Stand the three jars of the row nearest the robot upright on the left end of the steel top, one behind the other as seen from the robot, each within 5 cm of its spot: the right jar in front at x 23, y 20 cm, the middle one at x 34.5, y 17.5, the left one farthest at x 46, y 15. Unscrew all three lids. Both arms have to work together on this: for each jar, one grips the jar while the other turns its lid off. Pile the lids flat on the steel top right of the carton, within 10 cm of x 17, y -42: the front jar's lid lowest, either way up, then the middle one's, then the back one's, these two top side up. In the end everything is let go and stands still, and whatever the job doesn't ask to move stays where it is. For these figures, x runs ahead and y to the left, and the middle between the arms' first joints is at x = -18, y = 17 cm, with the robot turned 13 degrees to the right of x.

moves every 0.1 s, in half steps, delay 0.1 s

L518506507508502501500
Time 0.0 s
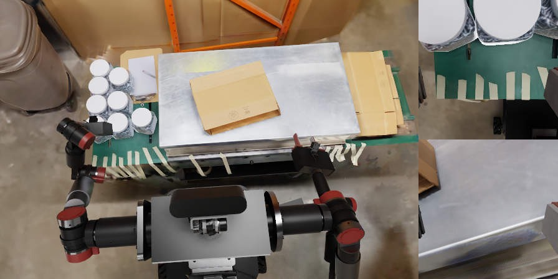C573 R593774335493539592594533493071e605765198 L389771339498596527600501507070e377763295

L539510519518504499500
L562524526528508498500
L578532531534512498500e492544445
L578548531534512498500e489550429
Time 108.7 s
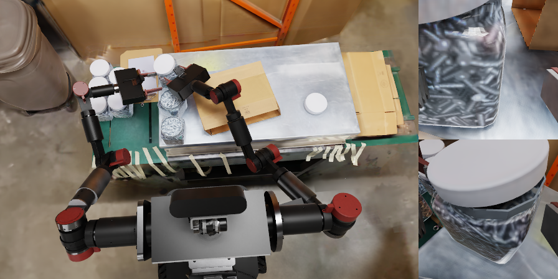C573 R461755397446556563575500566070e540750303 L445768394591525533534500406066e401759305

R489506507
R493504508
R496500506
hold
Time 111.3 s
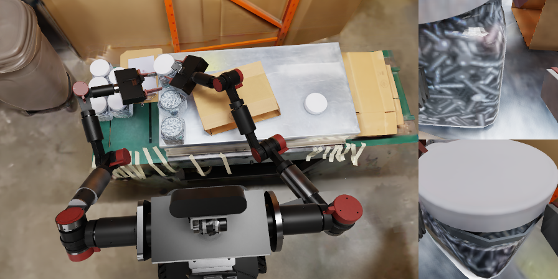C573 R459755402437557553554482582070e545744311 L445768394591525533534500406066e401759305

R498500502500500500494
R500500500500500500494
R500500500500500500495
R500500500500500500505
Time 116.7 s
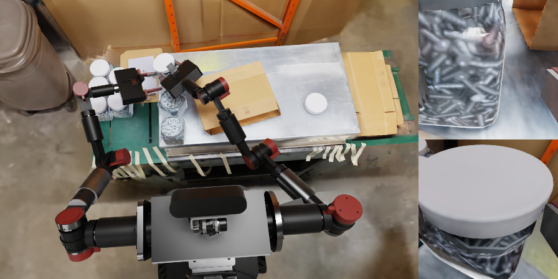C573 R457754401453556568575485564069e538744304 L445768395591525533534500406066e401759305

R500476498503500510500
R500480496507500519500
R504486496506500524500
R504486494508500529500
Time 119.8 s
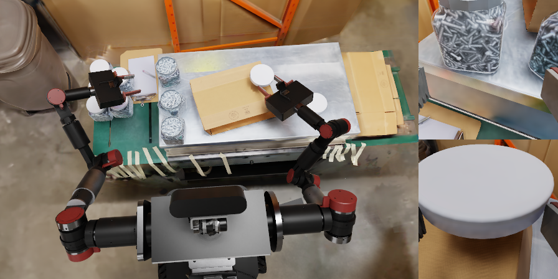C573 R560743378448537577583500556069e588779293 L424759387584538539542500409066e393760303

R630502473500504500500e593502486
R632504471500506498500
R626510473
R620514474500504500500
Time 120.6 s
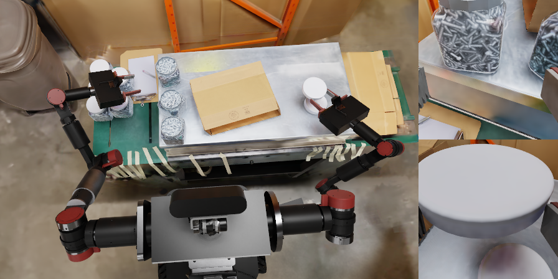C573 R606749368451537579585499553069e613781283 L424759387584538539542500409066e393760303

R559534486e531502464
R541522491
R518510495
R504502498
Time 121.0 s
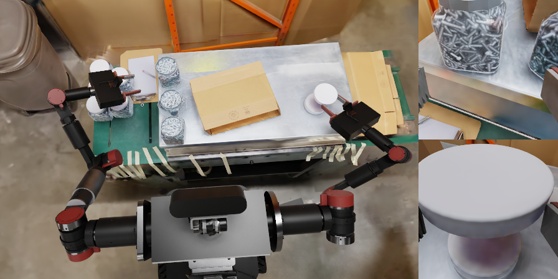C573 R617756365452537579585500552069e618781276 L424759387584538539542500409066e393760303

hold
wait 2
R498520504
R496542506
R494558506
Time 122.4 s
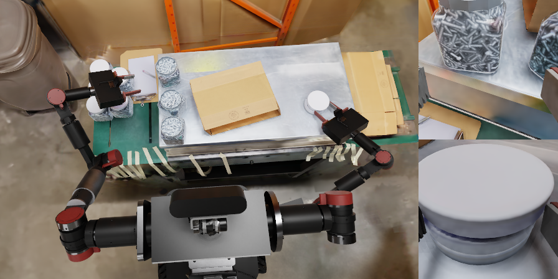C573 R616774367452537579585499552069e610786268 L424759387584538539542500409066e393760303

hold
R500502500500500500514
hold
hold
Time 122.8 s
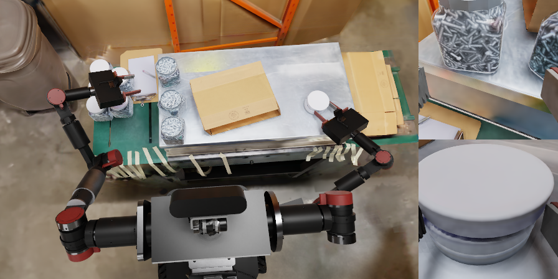C573 R616774367452537579585499552070e609786268 L424759387584538539542500409066e393760303

hold
hold
R507492488498500500500
R513486479496500498500
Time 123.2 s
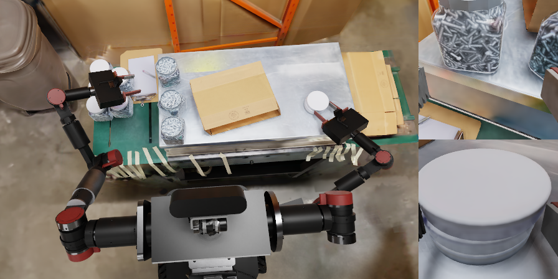C573 R616774366451537579585500553070e612785269 L424759387584538539542500409066e393760303

R513464479485500491500
R509444483475500484500
R511434487471498480500
R513432489469500478500
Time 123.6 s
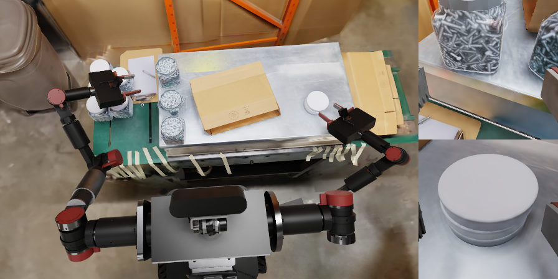C573 R618765361455554571585501553070e623779275 L424759387584538539542500409066e393760303

R511442491477500480500
R508460495485500487500
R506480498492500495500
R502494500
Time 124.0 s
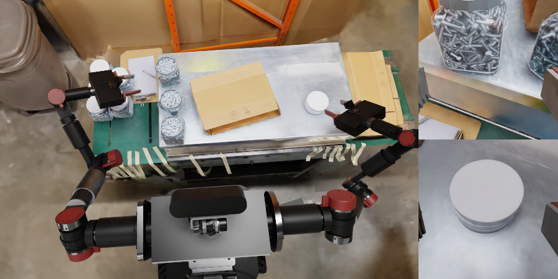C573 R620755361461567564585499553070e635769286 L424759387584538539542500409066e393760303

hold
hold
hold
hold
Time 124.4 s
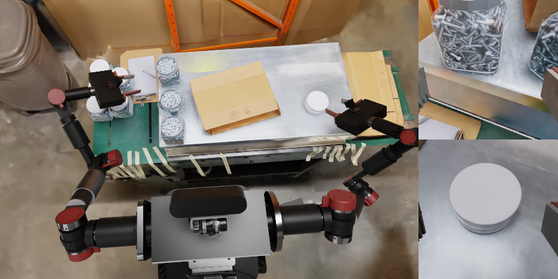C573 R620755360461567563585500553070e635768287 L424759387584538539542500409066e393760303

hold
hold
hold
hold
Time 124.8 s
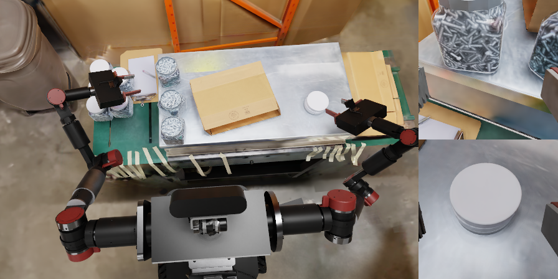C573 R620755360461567563585500553070e635768287 L424759387584538539542500409066e393760303

hold
hold
hold
hold
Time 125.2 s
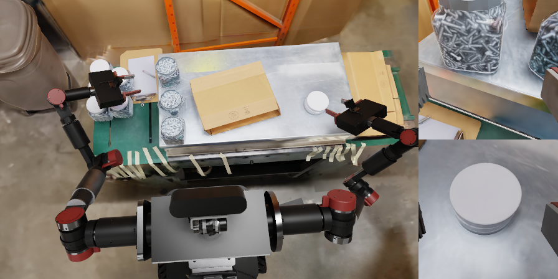C573 R620755360461567563585500553070e635768287 L424759387584538539542500409066e393760303

done
